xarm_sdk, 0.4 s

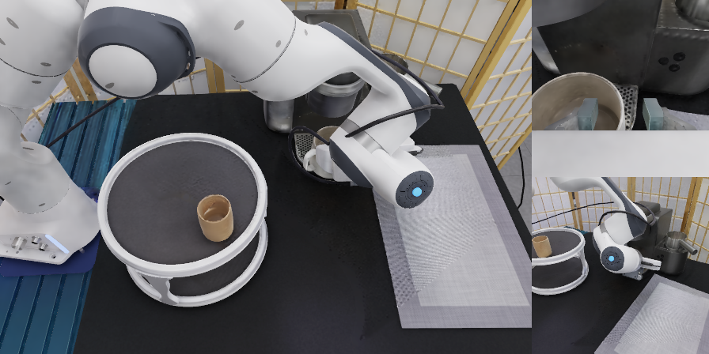R 638 138 98, -9 83 -56, 99 12 0, 48. Camera 408 -444 785, 3 58 -81, 100 -5 0
arm.set_servo_cartesian([638.2, 138.1, 98.4, 179.6, -56.2, 97.0])
arm.set_gripper_position(555)

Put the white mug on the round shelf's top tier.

arm.set_servo_cartesian([637.1, 137.5, 98.6, 180.6, -56.4, 96.7])
arm.set_gripper_position(69)
